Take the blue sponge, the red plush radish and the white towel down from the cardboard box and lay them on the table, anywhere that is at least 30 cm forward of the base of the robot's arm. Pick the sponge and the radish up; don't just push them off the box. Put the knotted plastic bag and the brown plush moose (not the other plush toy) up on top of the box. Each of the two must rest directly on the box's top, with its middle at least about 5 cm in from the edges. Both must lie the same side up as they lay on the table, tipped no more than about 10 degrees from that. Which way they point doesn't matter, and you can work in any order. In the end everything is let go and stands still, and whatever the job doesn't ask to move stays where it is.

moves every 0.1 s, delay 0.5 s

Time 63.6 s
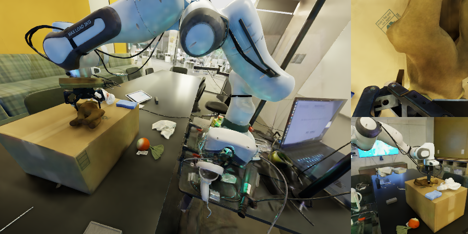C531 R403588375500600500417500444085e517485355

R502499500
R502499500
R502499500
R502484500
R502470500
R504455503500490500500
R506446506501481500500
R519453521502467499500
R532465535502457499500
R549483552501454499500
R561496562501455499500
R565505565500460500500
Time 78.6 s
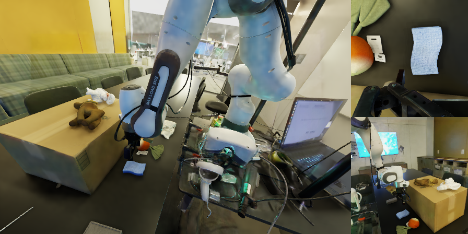C531 R468625346500600501491501400085e531466347

done
